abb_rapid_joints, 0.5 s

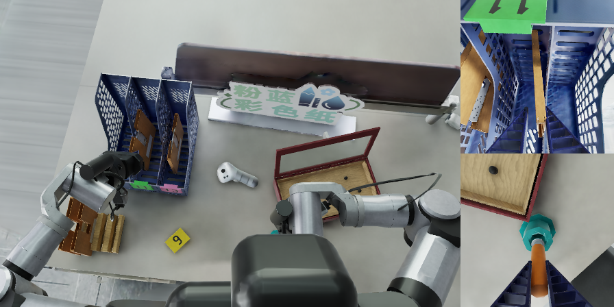R joints -60 -50 68 -128 -64 87 60, 224 -97 108, 0 0 -100, -86 -50 0, 18. L joints -19 73 -25 -106 59 45 -118, 464 325 144, 53 -17 -83, 14 98 -11, 21. Camera 71 49 1255, 33 0 -94, -2 -100 0
T_ROB_R: MoveAbsJ [-60.3,-49.7,68.0,-128.1,-63.6,86.8,59.6], vmax, fine, tool0;
T_ROB_R: g_MoveTo 18.1;
T_ROB_L: MoveAbsJ [-19.5,72.8,-24.7,-105.8,59.4,45.2,-118.4], vmax, fine, tool0;
T_ROB_L: g_MoveTo 21.4;

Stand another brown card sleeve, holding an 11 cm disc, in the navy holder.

T_ROB_R: MoveAbsJ [-59.0,-49.1,69.4,-126.6,-61.5,85.4,58.7], vmax, fine, tool0;
T_ROB_R: g_MoveTo 0.0;
T_ROB_L: g_MoveTo 22.1;
